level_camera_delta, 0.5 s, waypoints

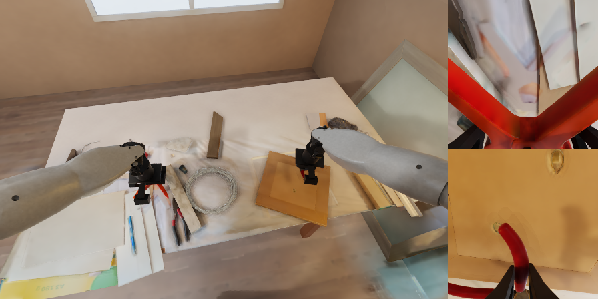R 318 760 481, 2 99 11, -99 0 16, 13. L -265 723 395, -2 99 14, -100 -1 -8, 73. Base. Head 0 53. Camera 816, 0 80 60, 100 0 0

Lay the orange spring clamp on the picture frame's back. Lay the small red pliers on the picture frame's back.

R490528492498497500487 L530504500499498501459 B500500501
